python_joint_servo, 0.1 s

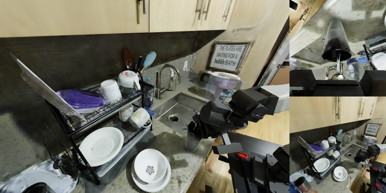R joints 34 89 73 -59 36 -110, 348 75 375, 49 -37 -79, 64 77 4, 39. Camera 276 534 730, 57 -64 -51, -75 -66 -2
arm.servo_j([0.594, 1.559, 1.273, -1.032, 0.621, -1.919])
arm.gripper.move(0.039)

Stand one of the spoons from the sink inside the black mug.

arm.servo_j([0.583, 1.575, 1.157, -0.919, 0.621, -1.918])
arm.gripper.move(0.034)
